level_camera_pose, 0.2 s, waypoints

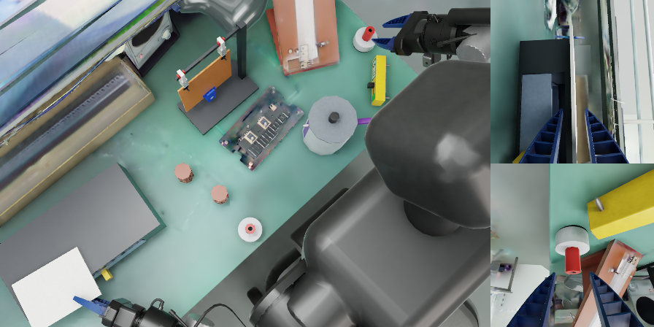R 353 1109 566, -52 76 39, -60 0 -80, 46. L -377 1108 -99, -93 0 37, 0 -100 0, 29. Camera 1202, 0 98 19, 100 0 0
R588777391448576539440500420046 L406777225407500537500400500029

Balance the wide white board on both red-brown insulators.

L403777226407500537500400500028
